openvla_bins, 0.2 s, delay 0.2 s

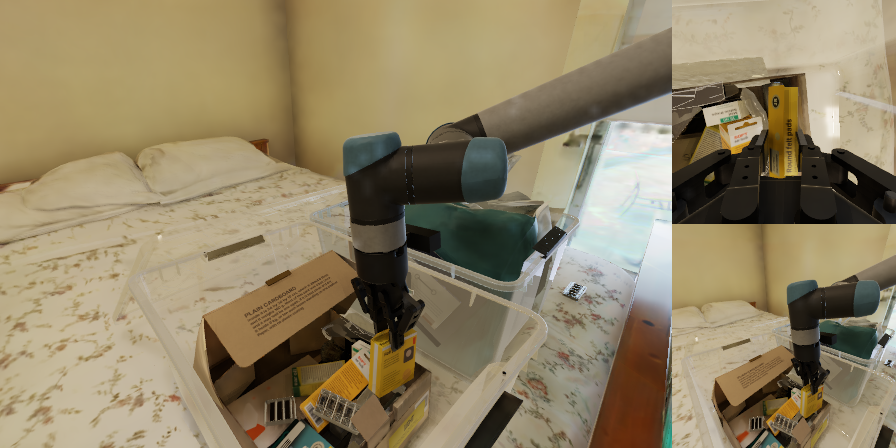R 83 172 509, 13 94 31, 60 18 -78, 23. Camera 561, -1 -91 -42

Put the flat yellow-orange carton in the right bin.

125 94 116 128 128 128 69
